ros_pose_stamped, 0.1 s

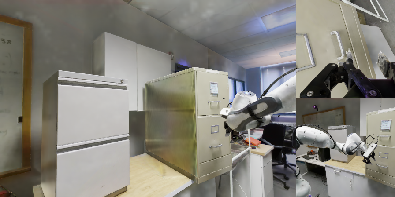R 429 481 302, 43 46 -78, -37 -69 -62, 44. Camera -516 56 522, 60 80 4, 80 -60 -2
pose: {position: {x: 0.4285, y: 0.4809, z: 0.3019}, orientation: {x: -0.907, y: 0.256, z: -0.155, w: 0.296}}
gripper: {position: 0.0442}

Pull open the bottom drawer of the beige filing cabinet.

pose: {position: {x: 0.4702, y: 0.5190, z: 0.2976}, orientation: {x: -0.915, y: 0.167, z: -0.168, w: 0.326}}
gripper: {position: 0.0439}
